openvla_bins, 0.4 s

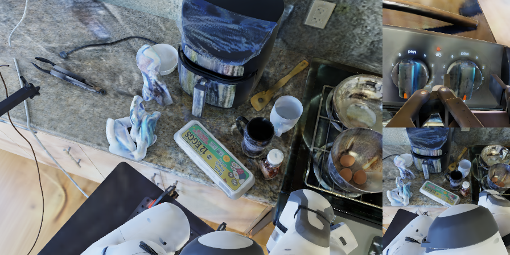R 338 296 1015, 14 -2 99, -95 -27 13, 53. Camera 1040, 0 -43 -90

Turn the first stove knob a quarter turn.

128 128 128 128 128 128 154
